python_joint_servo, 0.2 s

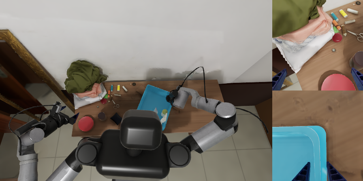R joints 71 -138 -64 -120 -77 47 -3, 387 -277 44, 33 -3 -94, -34 -94 -9, 27. L joints 66 50 69 -130 126 53 137, 237 415 204, 74 -32 -59, -38 -92 1, 103. Camera -43 -9 1136, 43 1 -90, 4 -100 1
right.servo_j([1.243, -2.404, -1.115, -2.088, -1.346, 0.826, -0.045])
right.gripper.move(0.027)
left.servo_j([1.152, 0.865, 1.199, -2.264, 2.193, 0.928, 2.392])
left.gripper.move(0.103)

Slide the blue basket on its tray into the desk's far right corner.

right.servo_j([1.246, -2.410, -1.114, -2.083, -1.343, 0.823, -0.041])
right.gripper.move(0.023)
